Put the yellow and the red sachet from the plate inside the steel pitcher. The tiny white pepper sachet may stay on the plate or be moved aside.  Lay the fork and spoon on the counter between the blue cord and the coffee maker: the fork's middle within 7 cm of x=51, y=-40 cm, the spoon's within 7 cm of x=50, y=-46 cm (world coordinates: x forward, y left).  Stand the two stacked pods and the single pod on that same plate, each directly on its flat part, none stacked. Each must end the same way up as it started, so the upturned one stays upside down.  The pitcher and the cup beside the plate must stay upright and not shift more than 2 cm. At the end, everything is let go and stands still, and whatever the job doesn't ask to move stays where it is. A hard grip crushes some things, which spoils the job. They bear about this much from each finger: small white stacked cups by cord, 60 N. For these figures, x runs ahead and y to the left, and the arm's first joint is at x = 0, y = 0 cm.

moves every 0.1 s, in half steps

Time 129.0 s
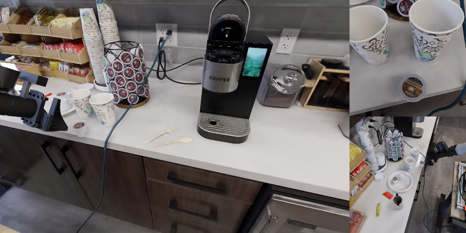C536 R402595364535565567589500454075

R537526563502502498500
R543512573506502496500
R545496575508502496500
R535490559508502496500
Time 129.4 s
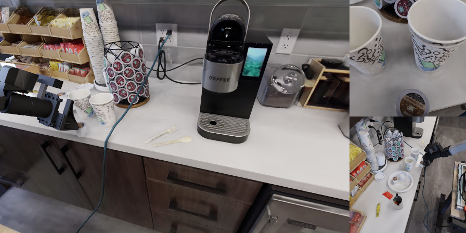C536 R407600372535565568589500454073

R529496547506502496500
R523506540
R519516532500502500500
R516520524
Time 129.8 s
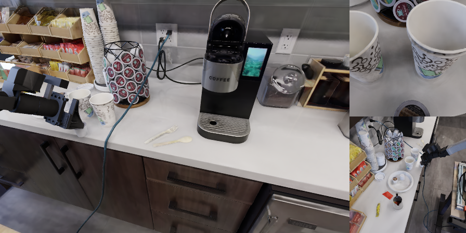C536 R408602375535565568589500454073

R514516520500502500500
R514512520
R512514518498502500500
R510516516
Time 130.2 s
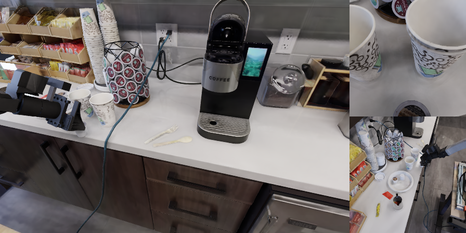C536 R409604375535565567589500454073

R510518514496502502500
R510516514
R510510516
R512506516
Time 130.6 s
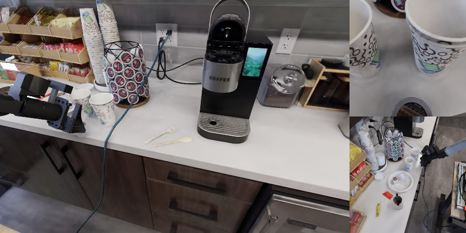C536 R408606375534567566589500454073

R512502518
R512502516
R512502518
R512500518
R510500514
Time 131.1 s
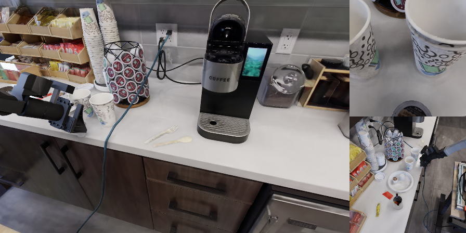C536 R409607376534567566589500454073

R506496510
R504496506
R502498502
hold
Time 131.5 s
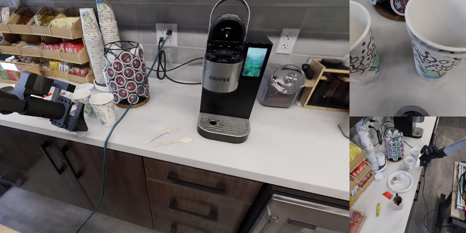C536 R410606377534567566589500454073

hold
R500502500500500500495
R500502500500500500495
R500500500500500500490
R500500500500500500490
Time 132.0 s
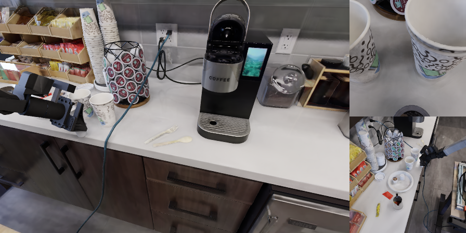C536 R410607377534567566589500454058

R500498500500500500490
R500500500500500500490
R500498500500500500490
R500500500500500500490
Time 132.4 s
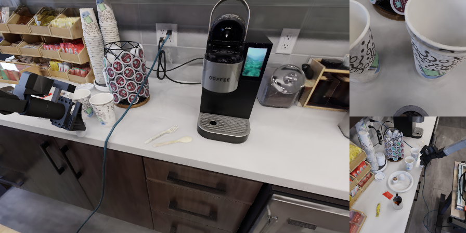C536 R410607377534567566589500454048

R500500500500500500495
R502480504504500498495
R504458506510500494495
R506430510516500492505
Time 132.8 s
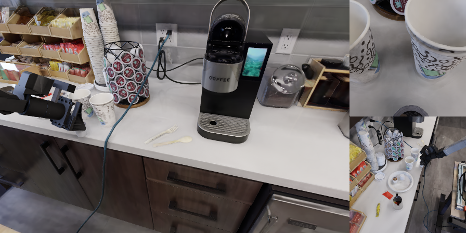C536 R410606377535566566589500454047

R506404512522500488500
R500404510520500490500
R492422504514500492500
R478452500508500496500
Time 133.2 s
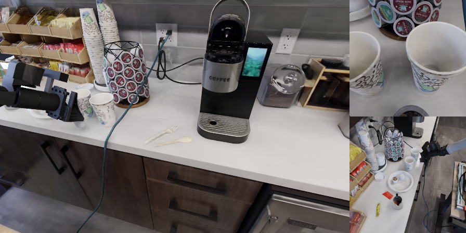C536 R410596378538560571588500453047

R468470495
R442480501
R420488501502500502500
R408502500498502504500
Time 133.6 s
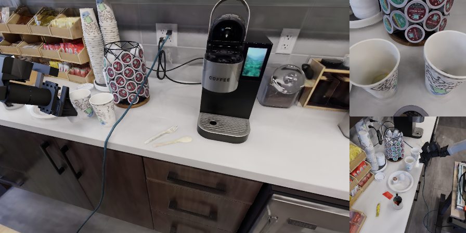C536 R403592381538557573589500454047

R410510498496506504500
R416512500496508504500
R420512503498510504500
R424510509498510504500
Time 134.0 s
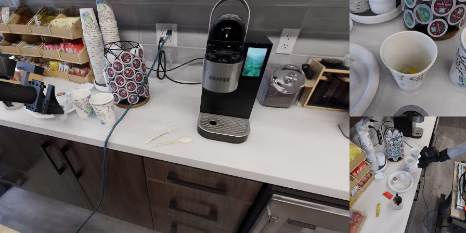C536 R388593385537559572589500454047

R426508517496510504500
R429504527496510504500
R433496541500510504500
R435490545502510504500
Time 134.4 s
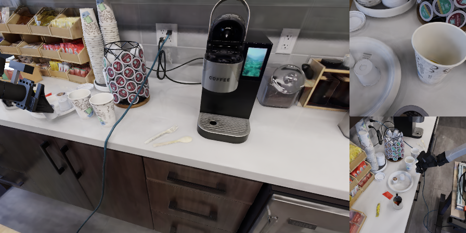C536 R376594390538561569588500452047

R437490547502510504500
R437492549502510504500
R439492551502508504500
R439490553502508504500
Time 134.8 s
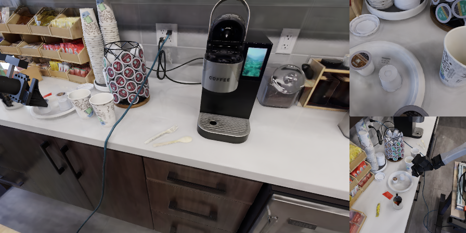C536 R366593398539562568586501449047

R441490555502508504500
R443488559502506502500
R445488561502506502500
R451488563
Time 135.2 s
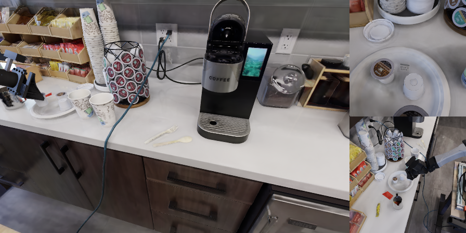C536 R357591409540563567585502447047

R455488563
R465494561
R471500559
R481514546
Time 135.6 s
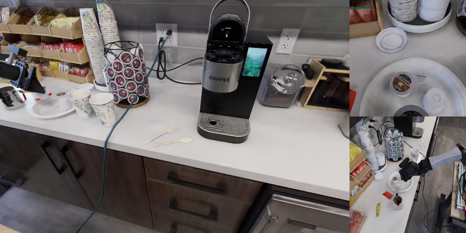C536 R353589420541562567584503446047

R489524534
R494540516
R496550506
R498556500494498500500
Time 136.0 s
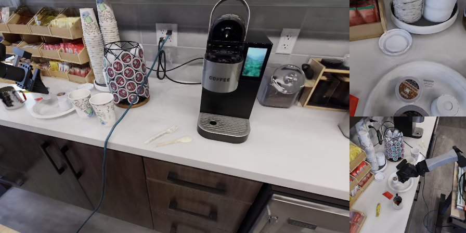C536 R352593425541561568584504446047

R498560490488498498500
R498566482484498498500
R498558482486498498500
R498550484488498500500
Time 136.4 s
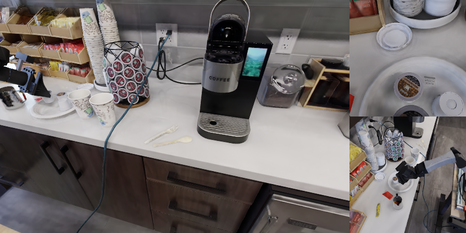C536 R352598425541562567584502446047

R500546482488498500500
R498548482488498500500
R496554482486498498500
R496550482488498500500
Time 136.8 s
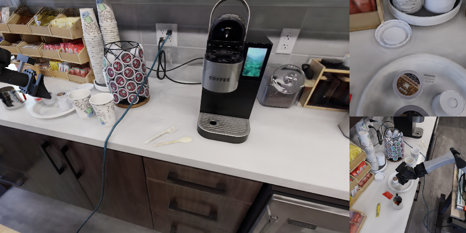C536 R352600425541563566584501446047

R498546482488498500500
R498538484490498500500
R498538484490498500500
R496540482490498500500
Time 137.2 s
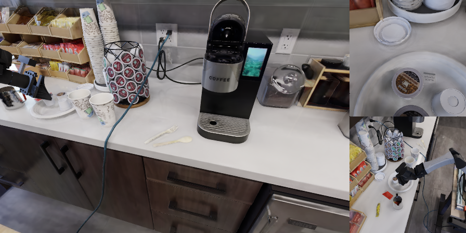C536 R352601424541564565584501446047

R496540482490498500500
R498538482490498500500
R498538482490498500500
R498538482490498500500
R496538482490498500500
R496538482490498500500
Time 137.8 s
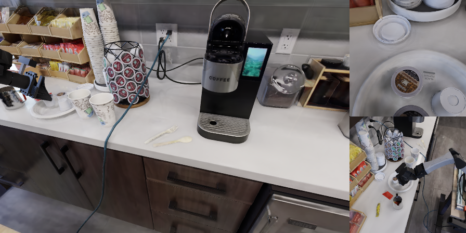C536 R353602424542564564584500446047

R498534484490498500500
R498524490492498500500
R498510496
hold
